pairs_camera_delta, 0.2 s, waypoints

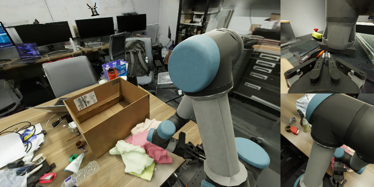R 321 341 653, 91 40 -9, -32 57 -76, 9. Camera 765, -5 -81 -59

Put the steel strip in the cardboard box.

position x=-7 y=-2 z=+1 rotation rx=+0.0 ry=+0.0 rz=-0.2 grip=-8
